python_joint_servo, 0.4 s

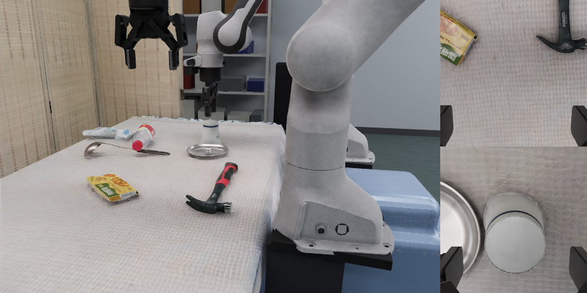R joints 31 -8 -36 -157 -10 150 -48, 392 -271 118, 0 0 -100, 12 -99 0, 76. L joints 0 -41 0 -153 0 112 45, 329 253 314, 0 0 -100, -100 -1 0, 85. Camera -33 922 372, 30 -91 -29, -95 -31 0
right.servo_j([0.546, -0.144, -0.631, -2.743, -0.172, 2.619, -0.834])
right.gripper.move(0.076)
left.servo_j([0.009, -0.711, -0.001, -2.667, 0.001, 1.949, 0.782])
left.gripper.move(0.085)

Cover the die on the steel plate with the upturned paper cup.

right.servo_j([0.588, -0.061, -0.655, -2.749, -0.093, 2.699, -0.886])
